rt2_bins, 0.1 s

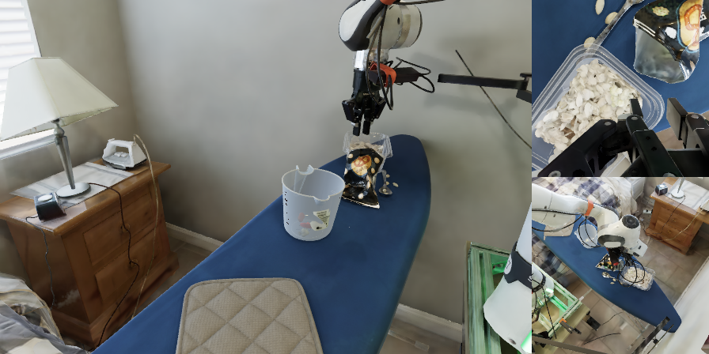R 392 -368 125, 2 3 -100, 61 79 3, 30. Camera 202 590 432, 41 -80 -43, -89 -45 -1

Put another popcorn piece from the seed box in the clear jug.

0 128 124 125 128 128 128 167
